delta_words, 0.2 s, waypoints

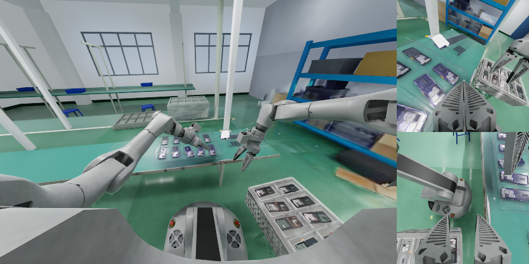R 234 516 495, -34 94 -7, -21 0 98, 81. L 62 493 608, 68 69 25, 58 -30 -76, 0. Base. Camera 586, -1 51 86, 100 2 0

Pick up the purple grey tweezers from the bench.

R right 0 close 1 L right 0 B509504499
